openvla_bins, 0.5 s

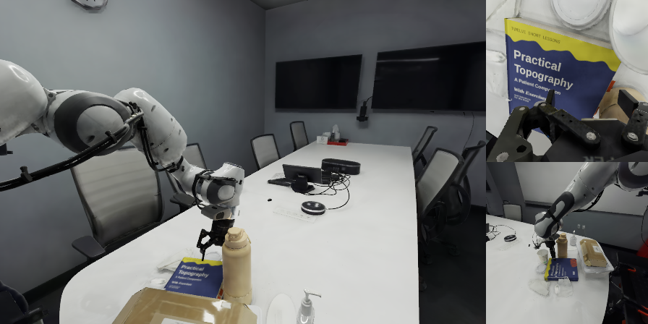R -95 349 823, -19 98 7, 98 19 9, 88. Camera 638, -1 -97 -26

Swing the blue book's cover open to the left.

128 145 133 128 128 129 255
